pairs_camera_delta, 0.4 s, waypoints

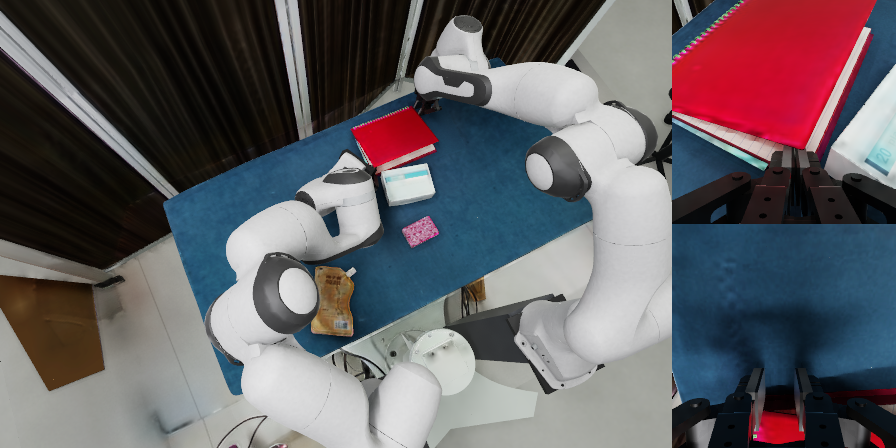R 260 -359 1272, -15 34 93, 35 90 -27, 20. L 100 -155 1185, 52 -35 78, 75 61 -23, 1. Camera 1135, 0 -29 -96

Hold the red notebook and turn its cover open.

R: position x=+10 y=-4 z=+0 rotation rx=-0.3 ry=-0.3 rz=+0.2 | L: position x=+6 y=-27 z=-10 rotation rx=+1.6 ry=-1.4 rz=+0.3 grip=-1
